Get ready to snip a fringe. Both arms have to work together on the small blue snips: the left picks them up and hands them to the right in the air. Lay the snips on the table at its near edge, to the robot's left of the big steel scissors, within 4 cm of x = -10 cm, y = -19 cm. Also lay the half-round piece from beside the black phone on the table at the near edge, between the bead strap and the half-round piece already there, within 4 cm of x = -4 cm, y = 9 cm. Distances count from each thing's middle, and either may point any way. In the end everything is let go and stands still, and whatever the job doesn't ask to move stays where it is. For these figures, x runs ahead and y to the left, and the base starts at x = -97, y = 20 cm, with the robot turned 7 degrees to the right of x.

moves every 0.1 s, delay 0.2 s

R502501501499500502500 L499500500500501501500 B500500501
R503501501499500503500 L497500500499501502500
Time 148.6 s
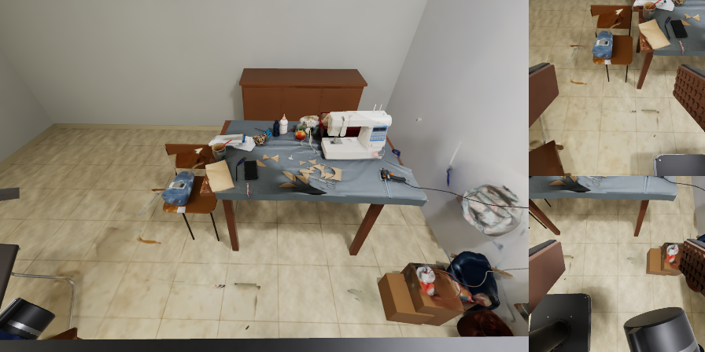C543 R627582312500580560600501499076 L368583328499566575600502500075 E500543

R507503502498501508500 L494500499499503505500
R510505504497501512500 L492500499498505507500
R513512506495501517500 L490499499498508509500
R516517507494501521500 L489498499497510511500
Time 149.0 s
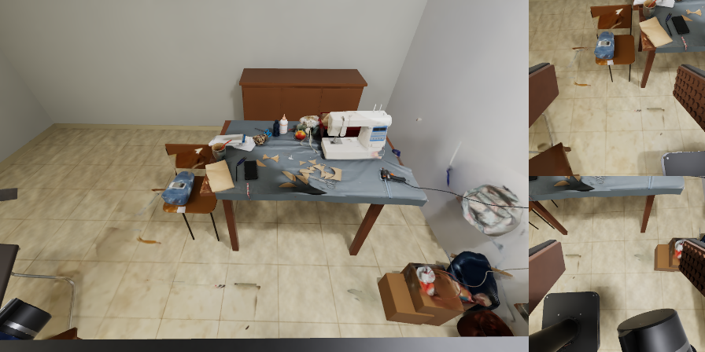C543 R631583314492581558599512497076 L367583328498566575599510494075 E500543

R519528510492502526500 L488497498496512513500
R520536513491502530500 L487497498495514516500
R515542518491503530500 L486498498494515516500
R513548519491503528500 L488498497494516516500
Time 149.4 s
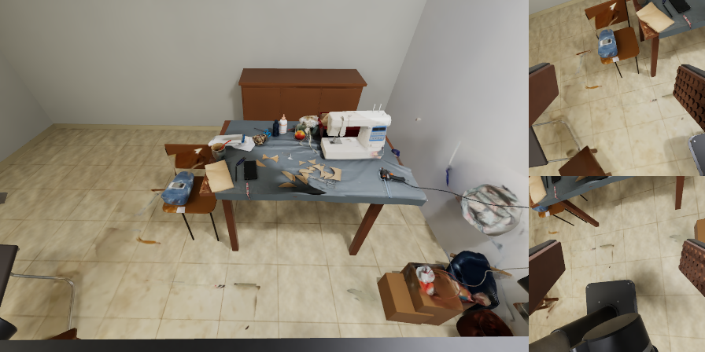C543 R639595318462579549587548490076 L362581327499569572592529474075 E500543

R508551521491502527500 L489497499494515516500
R503553523492501525500 L491495502493515515500
R496553525492501523500 L492497502492516515500
R491553524491501521500 L494497503492516514500
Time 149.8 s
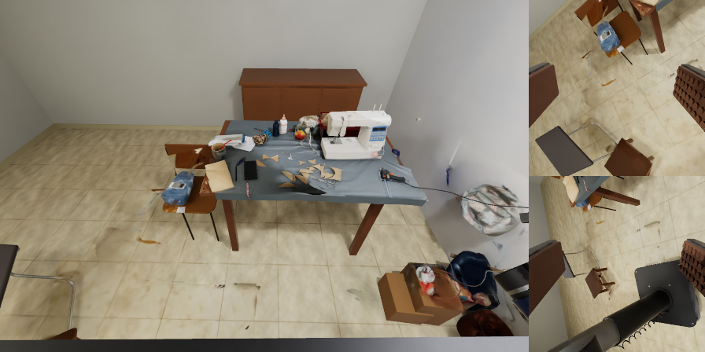C543 R643618327435564540561576478076 L358580327499575566574545450075 E500543

R485553524491500519500 L496498506492516513500
R481552524491500518500 L497500507492517514500
R475551523491500516500 L499502508491517513500
R471550521491499515500 L502503510491516512500
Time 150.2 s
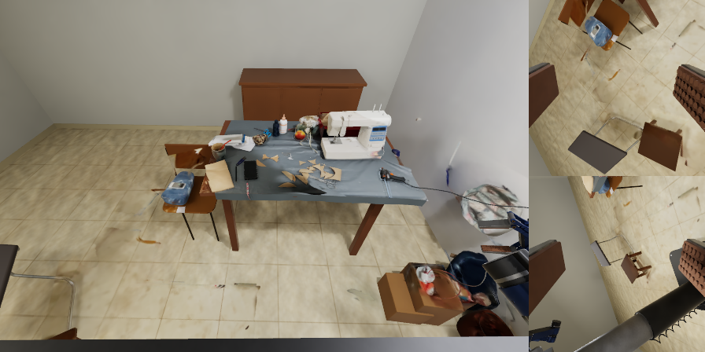C543 R637642337419548533536586464076 L357579330499582557547551428075 E500543

R466549519491500514500 L504506513491517512500
R462548517491500512500 L506508514491518512500
R458547514491500510500 L506513514491518511500
R455545512492500509500 L508514516490518510500
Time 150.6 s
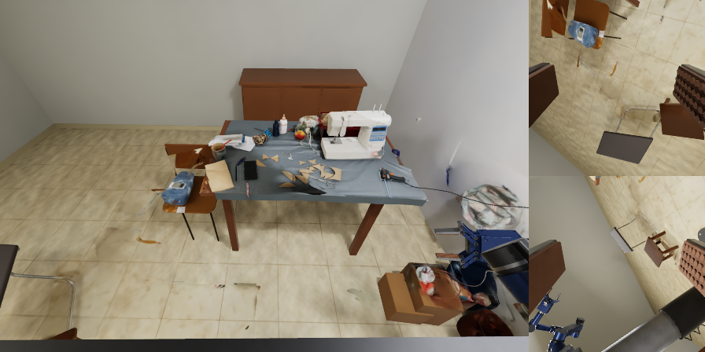C543 R623665345410536526519585451076 L359581335498588547516546413075 E500543

R451542508492501508500 L509518517490518510500
R449539506492502507500 L510522517490519509500
R449537505492502505500 L512525518490519508500
R444534502492502505500 L513528519490519508500
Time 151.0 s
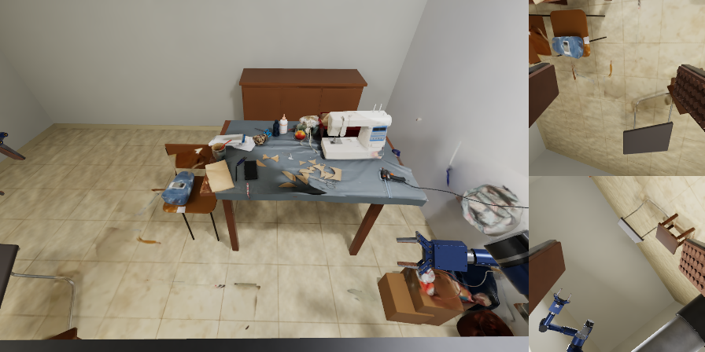C543 R601685348407529524509579439076 L364588342497594534483534407075 E500543

R444530502493503504500 L514532519491519507500
R442528500492503503500 L515535518491520507500
R440525499492503502500 L516539516491520507500
R437521497492502503500 L518542515492520506500
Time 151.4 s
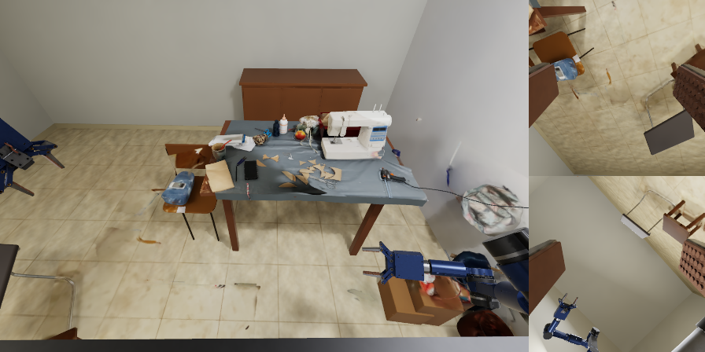C543 R577700348407527524502571429076 L370601351495597522453518414075 E500543

R436518495491502502500 L519543511492520505500
R436515493490503501500 L519544508492520504500
R442510491489503498500 L521544503493520504500
R448505488489502497500 L521543501494520503500
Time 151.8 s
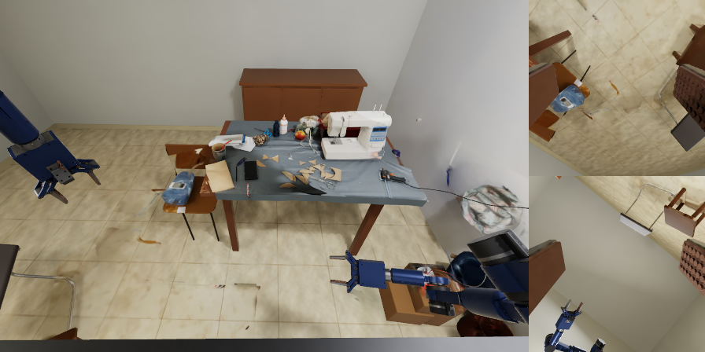C543 R548711344407529523498559419076 L378621356494599513427504432075 E500543

R465500487489501495500 L522543497495520503500
R479501487490501493500 L522543494495520503500
R490498485490501491500 L523542491495520502500
R500497483490502489500 L523541489496520501500
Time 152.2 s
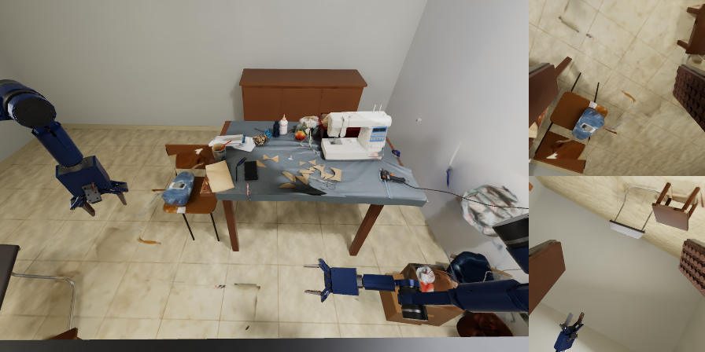C543 R532714338411540520501545411076 L388639356493599507409497458075 E500543

R509495480491502488500 L523540487497520501500
R514495477490502487500 L524540485497520501500
R522494477491503485500 L524539483496520500500
R523492473491503484500 L523539483497520500500
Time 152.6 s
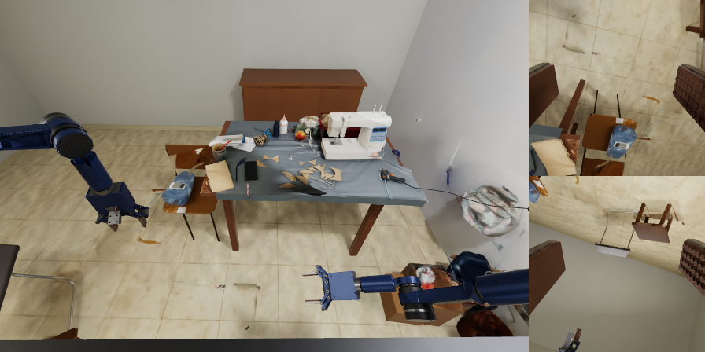C543 R534713328421559514505529404076 L398657351494600505401494488075 E500543

R520491469491503484500 L523539482498520500500
R519492469491504484500 L524538481497520499500
R518491467492504484500 L523538480497520499500
R517490465493503484500 L522538480498520499500
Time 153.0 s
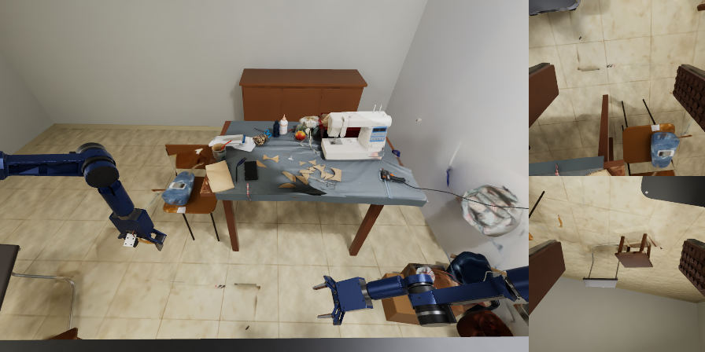C543 R543711314439579508505513401076 L408674343496600502402496520075 E500543

R513489468494503487500 L520533482498517498500
R510489472495503489500 L517528483498514498500
R509490479496502491500 L513522486499511499500
R508491484497501493500 L511517489499508500500
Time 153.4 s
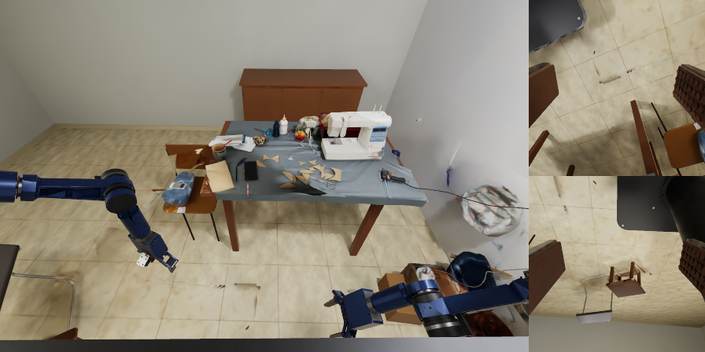C543 R550707300458591502502503400076 L417689335500600500411499545075 E500543

R507495491498501495500 L507511494500506500500
R503496495499500497500 L504506496500504499500
R502498498 L502502498
R501499500
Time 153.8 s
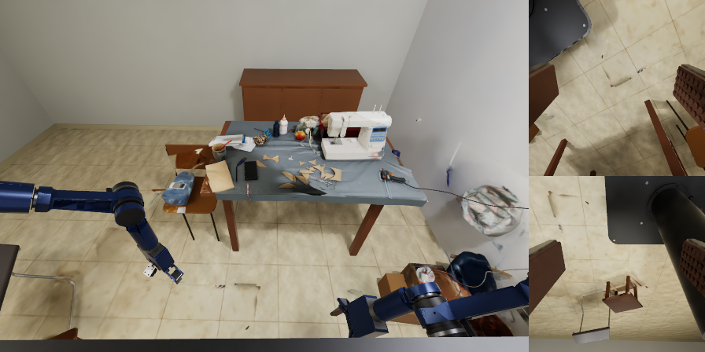C543 R552704295466594500502500400076 L420694332501600500416501554075 E500543

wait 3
B505499500
B510498500
B515497500
B518496500
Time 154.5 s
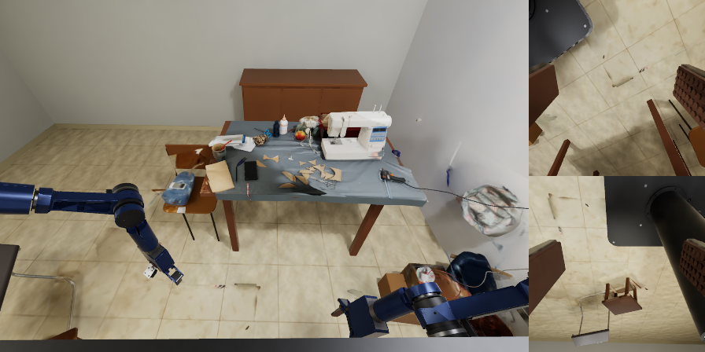C543 R552704295466594500502500400076 L420694332501600500416501554075 E500543

B519496500
B519496500
B519496500
B519495500
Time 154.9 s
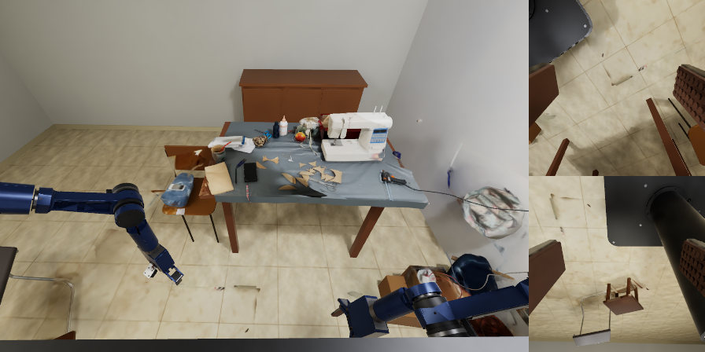C543 R552704295466594500502500400076 L420694332501600500416501554075 E500543

B519495500
B519495500
B519495500
B519495500
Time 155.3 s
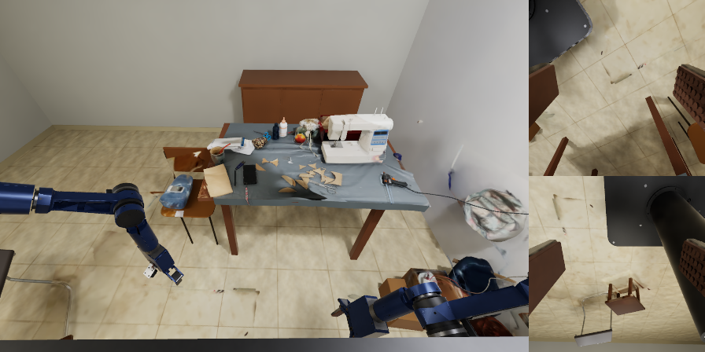C543 R552704295466594500502500400076 L420694332501600500416501554075 E500543

B519495500
B519495500
B519495500
B519495500
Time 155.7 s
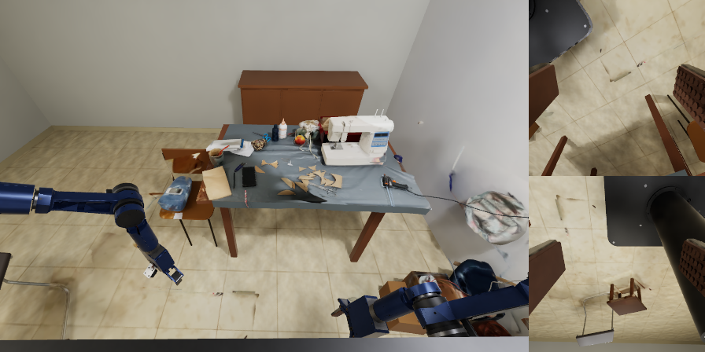C543 R552704295466594500502500400076 L420694332501600500416501554075 E500543

B519495500
B519496500
B519496500
B519496500
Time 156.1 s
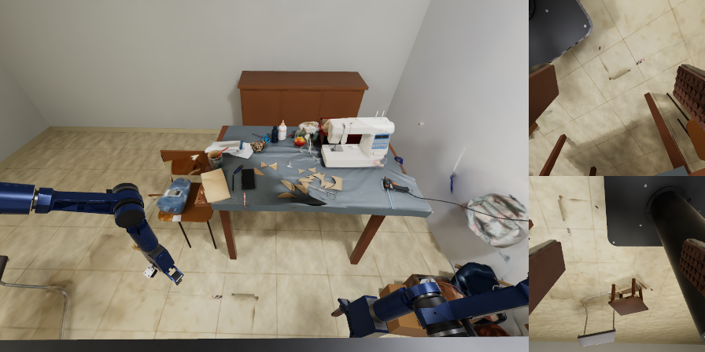C543 R552704295466594500502500400076 L420694332501600500416501554075 E500543

B519495500
B519495500
B519495500
B519495500
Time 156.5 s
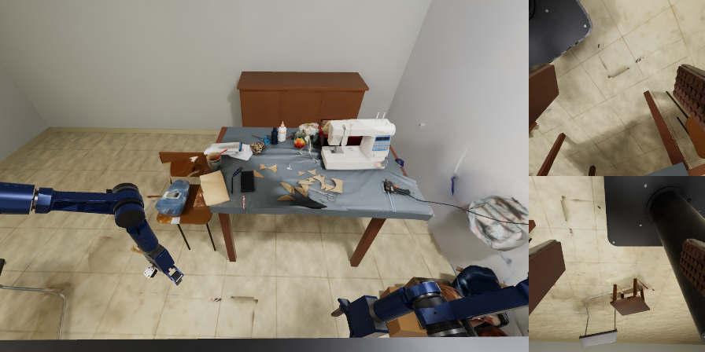C543 R552704295466594500502500400076 L420694332501600500416501554075 E500543

B519495500
B519495500
B519495500
B519495500
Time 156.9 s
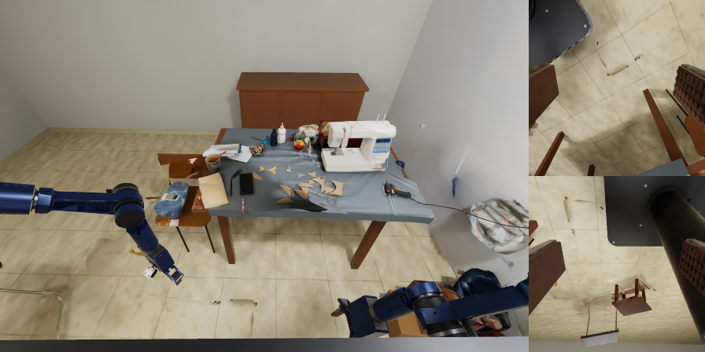C543 R552704295466594500502500400076 L420694332501600500416501554075 E500543

B519495500
B519495500
B519495500
B519495500
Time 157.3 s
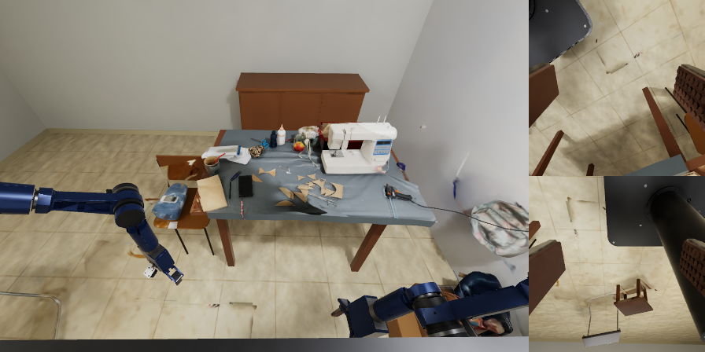C543 R552704295466594500502500400076 L420694332501600500416501554075 E500543

B518496500
B518496500
B518496500
B519495500
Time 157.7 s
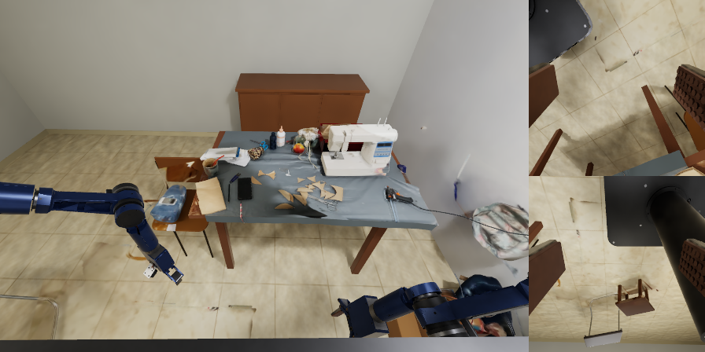C543 R552704295466594500502500400076 L420694332501600500416501554075 E500543

B519495500
B519495500
B519495500
B519495500
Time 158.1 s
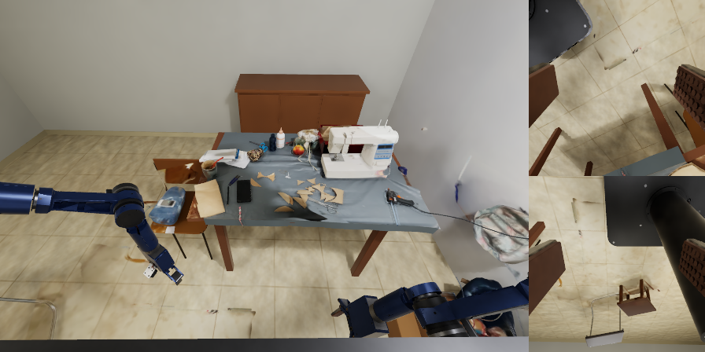C543 R552704295466594500502500400076 L420694332501600500416501554075 E500543

B519495500
B519495500
B519495500
B519495500
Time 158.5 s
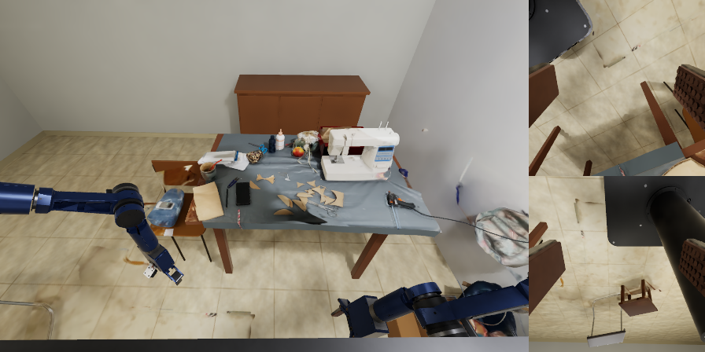C543 R552704295466594500502500400076 L420694332501600500416501554075 E500543

B519495500
B519495500
B519495500
B519496500
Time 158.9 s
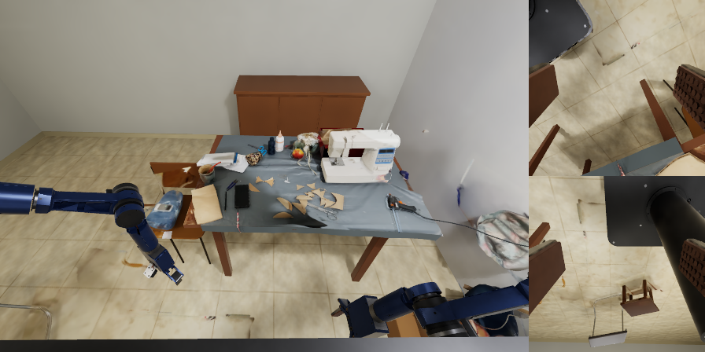C543 R552704295466594500502500400076 L420694332501600500416501554075 E500543

B519496500
B519496500
B519495500
B519495500
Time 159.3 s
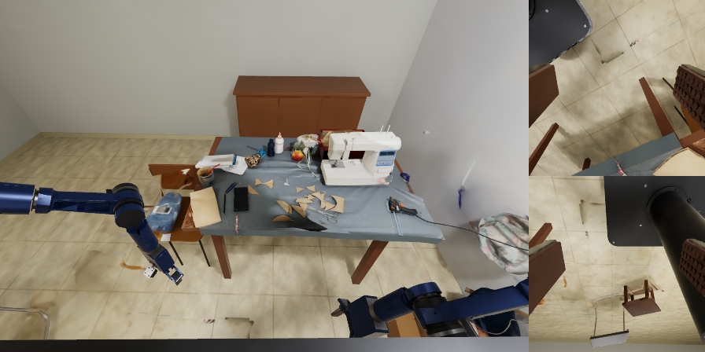C543 R552704295466594500502500400076 L420694332501600500416501554075 E500543

B519495500
B519495500
B519495500
B519495500
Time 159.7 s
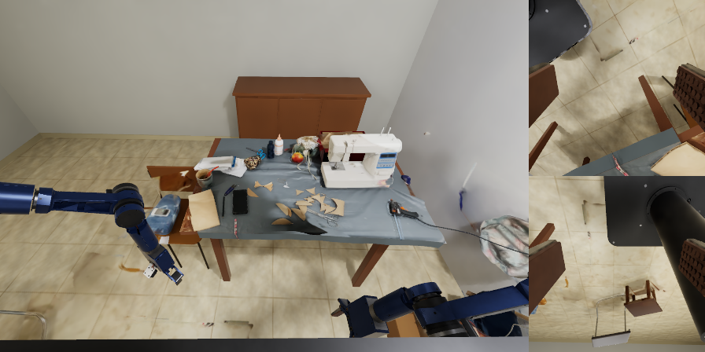C543 R552704295466594500502500400076 L420694332501600500416501554075 E500543

B519495500
B519495500
B519495500
B519495500
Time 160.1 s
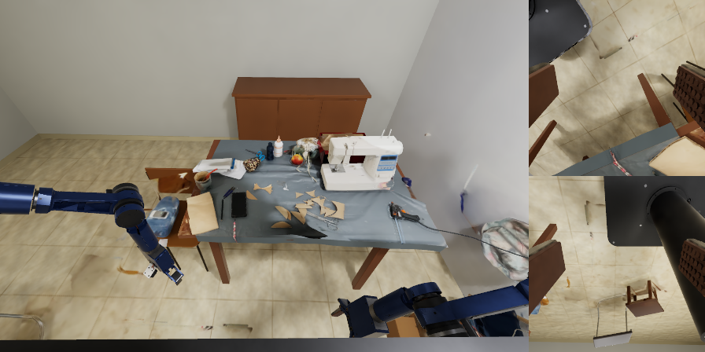C543 R552704295466594500502500400076 L420694332501600500416501554075 E500543

B519495500
B519495500
B519496500
B519496500
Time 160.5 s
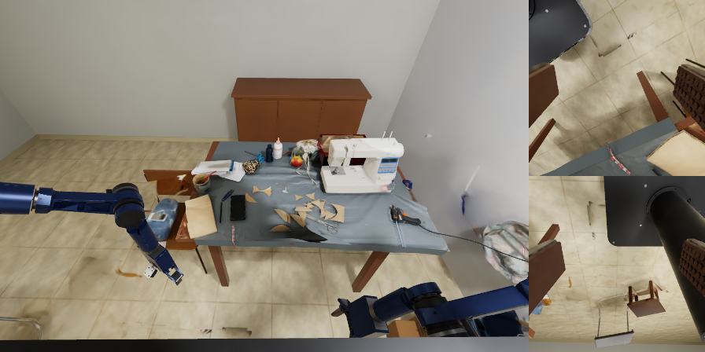C543 R552704295466594500502500400076 L420694332501600500416501554075 E500543

B519496500
B519495500
B519495500
B519495500
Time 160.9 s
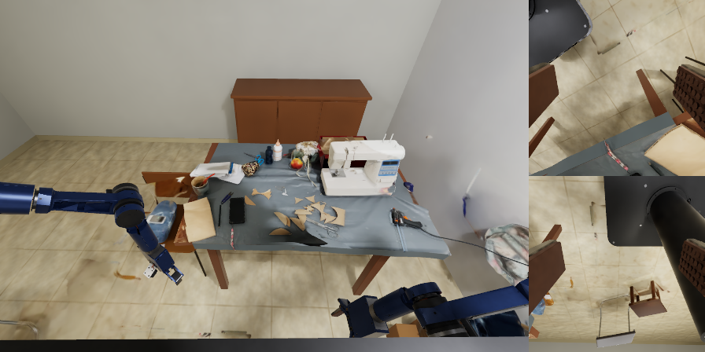C543 R552704295466594500502500400076 L420694332501600500416501554075 E500543

B519495500
B519495500
B519495500
B519495500
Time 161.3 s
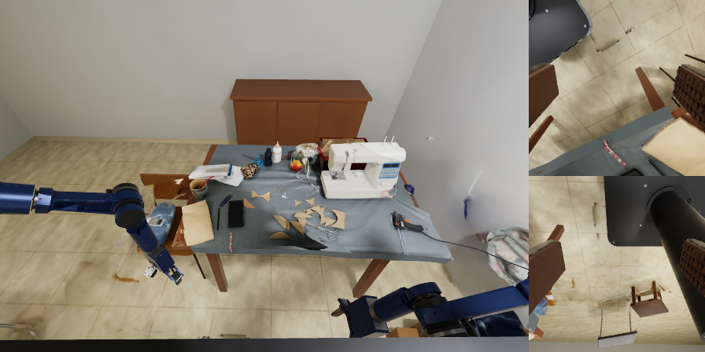C543 R552704295466594500502500400076 L420694332501600500416501554075 E500543

B519495500
B519495500
B519495500
B519495500
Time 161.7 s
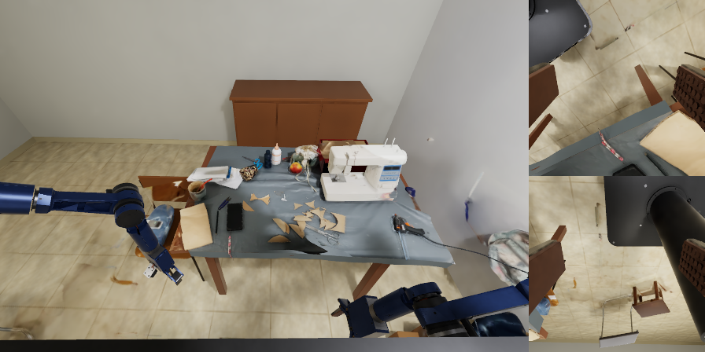C543 R552704295466594500502500400076 L420694332501600500416501554075 E500543

B519495500
B519496500
B519496500
B519496500
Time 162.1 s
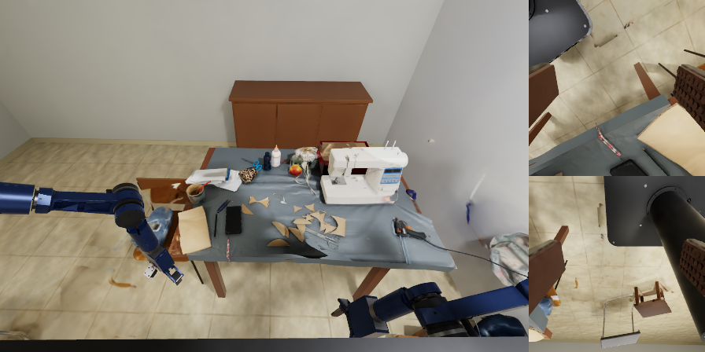C543 R552704295466594500502500400076 L420694332501600500416501554075 E500543

B519495500
B519495500
B519495500
B519495500
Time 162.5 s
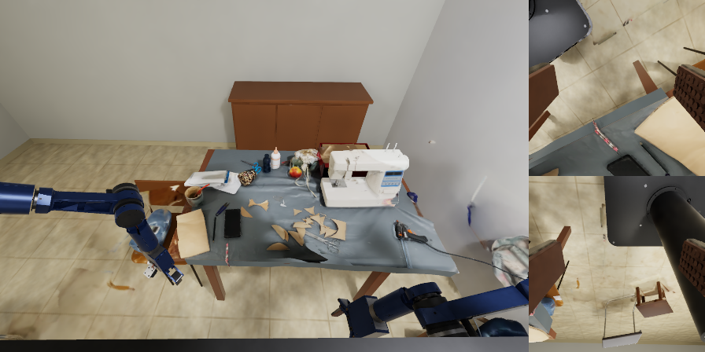C543 R552704295466594500502500400076 L420694332501600500416501554075 E500543

B519495500
B518495500
B518495500
B519495500
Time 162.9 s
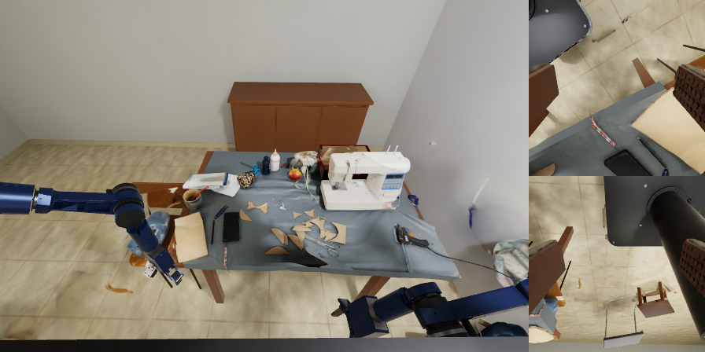C543 R552704295466594500502500400076 L420694332501600500416501554075 E500543

B519495500
B519495500
B519495500
B519495500
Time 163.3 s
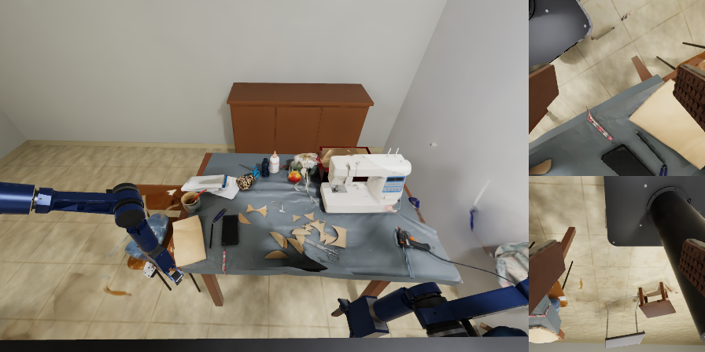C543 R552704295466594500502500400076 L420694332501600500416501554075 E500543

B519495500
B519496500
B519496500
B519496500
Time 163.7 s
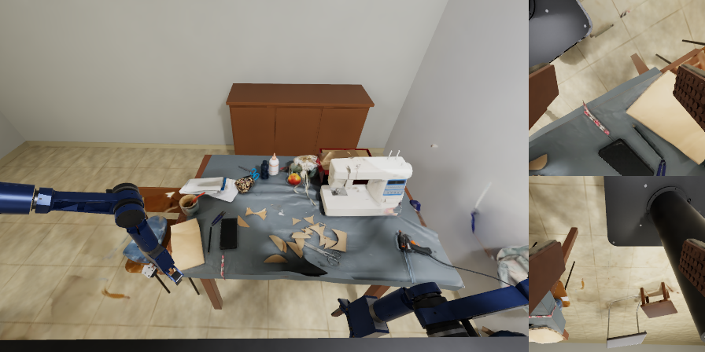C543 R552704295466594500502500400076 L420694332501600500416501554075 E500543

B519495500
B519495500
B519495500
B519495500
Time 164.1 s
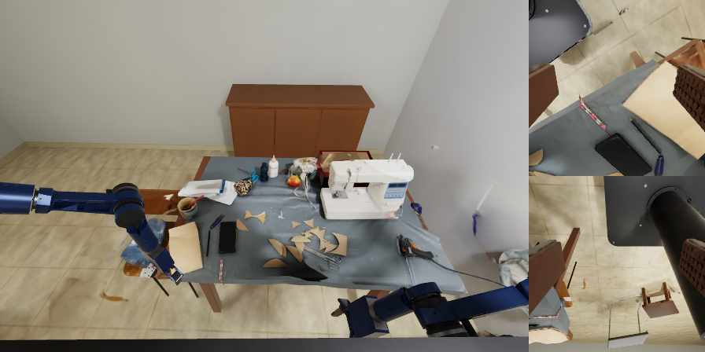C543 R552704295466594500502500400076 L420694332501600500416501554075 E500543

B519495500
B519495500
B519495500
B519495500
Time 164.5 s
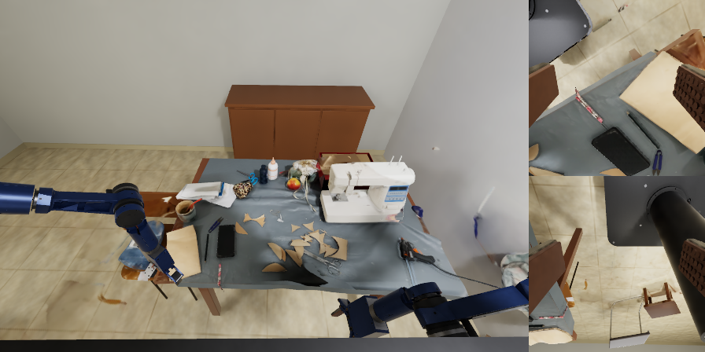C543 R552704295466594500502500400076 L420694332501600500416501554075 E500543

B519495500
B519495500
B519495500
B519495500
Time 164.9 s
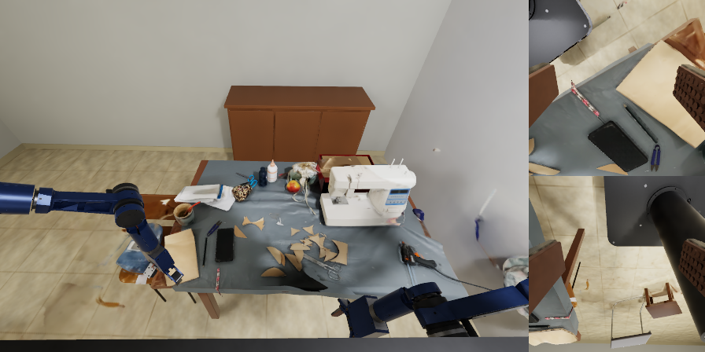C543 R552704295466594500502500400076 L420694332501600500416501554075 E500543

B519496500
B519496500
B519496500
B519495500
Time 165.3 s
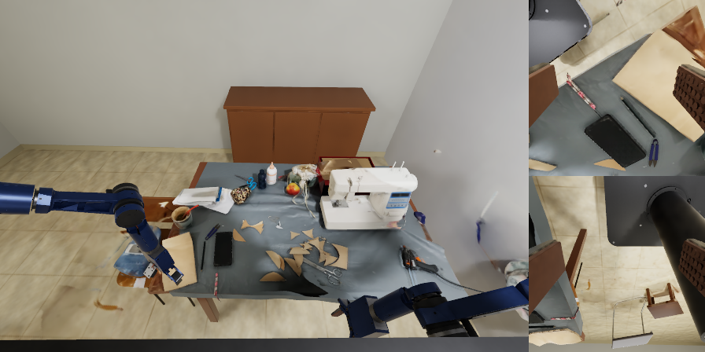C543 R552704295466594500502500400076 L420694332501600500416501554075 E500543

B519495500
B519495500
B519495500
B519495500
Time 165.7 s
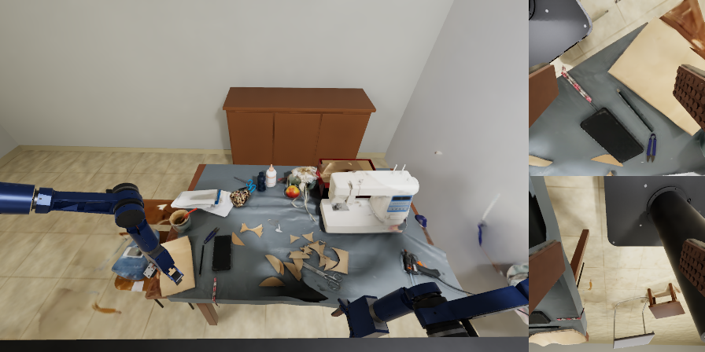C543 R552704295466594500502500400076 L420694332501600500416501554075 E500543

B519495500
B519495500
B519495500
B519495500
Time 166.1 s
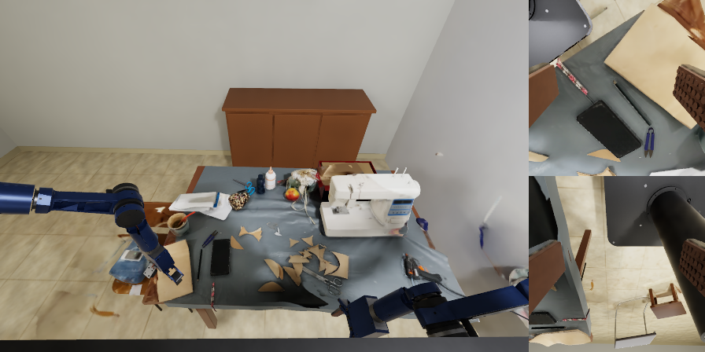C543 R552704295466594500502500400076 L420694332501600500416501554075 E500543

B519495500
B519495500
B519495500
B519496500
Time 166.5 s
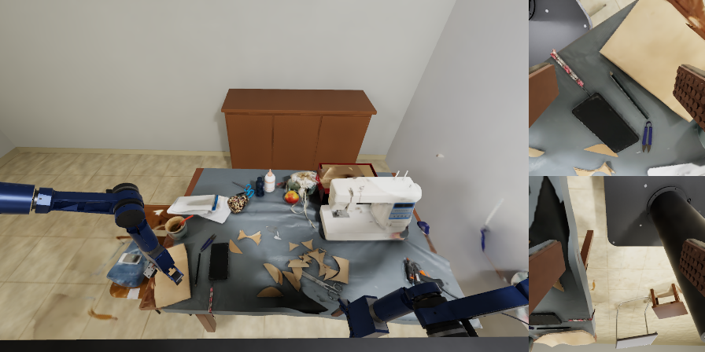C543 R552704295466594500502500400076 L420694332501600500416501554075 E500543

B518496500
B518496500
B518495500
B519495500
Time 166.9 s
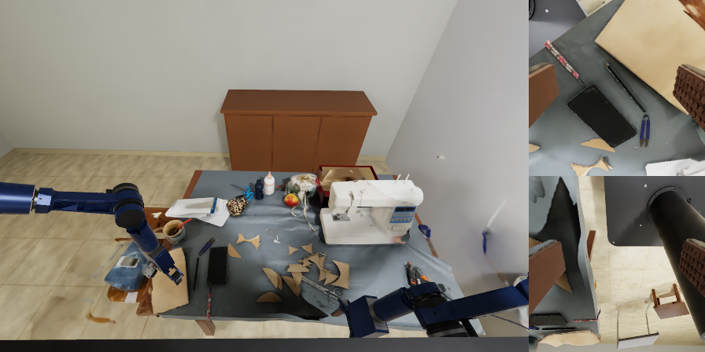C543 R552704295466594500502500400076 L420694332501600500416501554075 E500543

B519495500
B519495500
B519495500
B519495500
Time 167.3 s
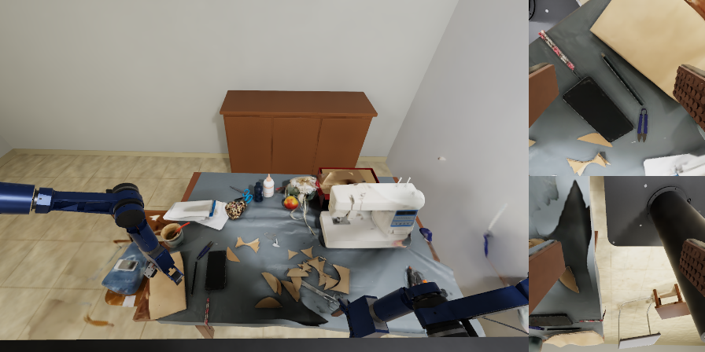C543 R552704295466594500502500400076 L420694332501600500416501554075 E500543

B519495500
B519495500
B519495500
B519495500
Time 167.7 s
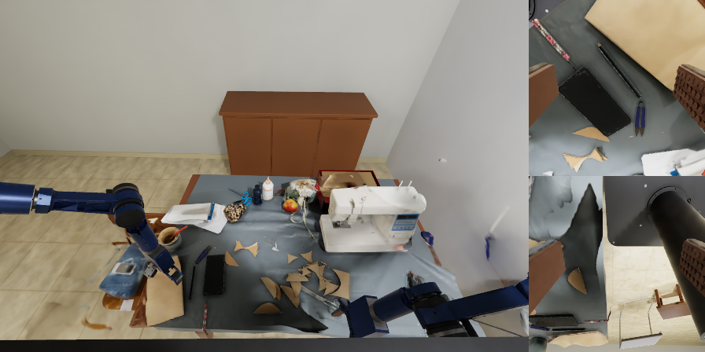C543 R552704295466594500502500400076 L420694332501600500416501554075 E500543

B519495500
B519495500
B519496500
B519496500
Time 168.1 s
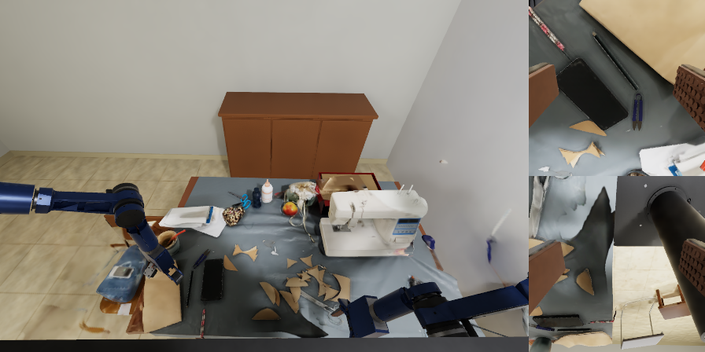C543 R552704295466594500502500400076 L420694332501600500416501554075 E500543

B519496500
B519495500
B519495500
B519495500
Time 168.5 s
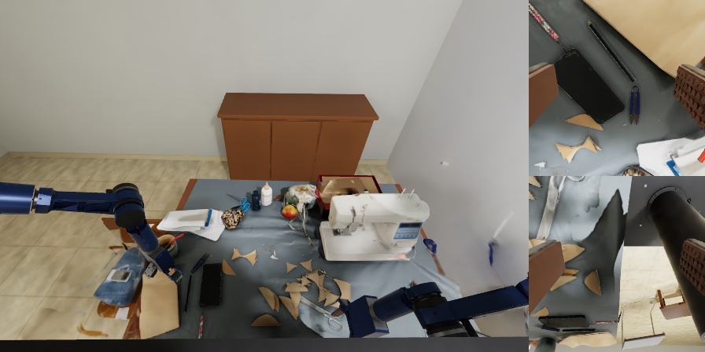C543 R552704295466594500502500400076 L420694332501600500416501554075 E500543

B519495500
B519495500
B519495500
B519495500
